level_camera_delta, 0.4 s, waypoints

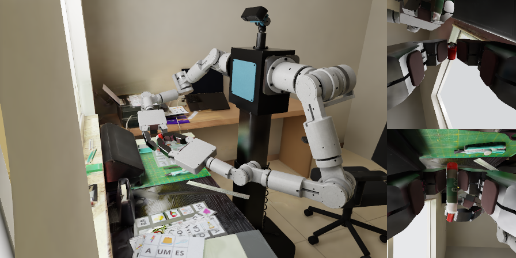R -184 588 1325, 27 43 -86, 96 -3 28, 24. L -154 497 1226, -75 -10 66, -65 30 -70, 21. Camera 711, 0 34 94, 100 0 0

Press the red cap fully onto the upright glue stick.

R536478411500491501499 L520442456479511534499
